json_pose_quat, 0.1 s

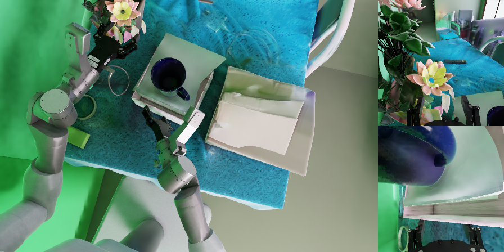R 440 114 50, 55 59 -59, -1 -70 -71, 70. L 575 241 262, 96 -11 -24, -12 -99 0, 70. Camera 304 -74 968, 16 8 -98, 41 -91 -1
{"right": {"position": [0.440, 0.114, 0.050], "rotation": [0.368, -0.885, 0.112, -0.263], "gripper": 0.070}, "left": {"position": [0.575, 0.241, 0.262], "rotation": [0.036, 0.786, -0.046, 0.616], "gripper": 0.070}}

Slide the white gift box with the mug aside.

{"right": {"position": [0.464, 0.116, 0.051], "rotation": [0.355, -0.886, 0.112, -0.275]}}
